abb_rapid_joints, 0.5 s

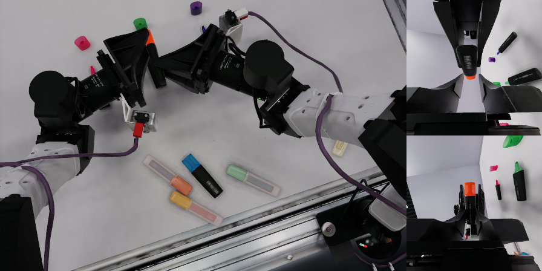R joints 26 110 45 59 -20 95, 395 -5 145, 68 73 -11, -17 1 -99, 26. L joints -20 120 58 58 57 84, 444 15 136, 23 -97 -5, -18 0 -98, 42. Camera 174 -1 734, 13 -5 -99, -32 -95 0
T_ROB_R: MoveAbsJ [25.8,110.2,44.8,58.8,-20.1,94.7], vmax, fine, tool0;
T_ROB_R: g_MoveTo 26.2;
T_ROB_L: MoveAbsJ [-20.4,120.4,57.6,57.6,56.6,84.1], vmax, fine, tool0;
T_ROB_L: g_MoveTo 41.7;

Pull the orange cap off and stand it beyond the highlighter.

T_ROB_R: MoveAbsJ [25.8,110.2,44.8,58.8,-20.2,94.6], vmax, fine, tool0;
T_ROB_R: g_MoveTo 9.3;
T_ROB_L: MoveAbsJ [-20.7,121.0,58.7,57.4,56.3,84.7], vmax, fine, tool0;
T_ROB_L: g_MoveTo 8.6;
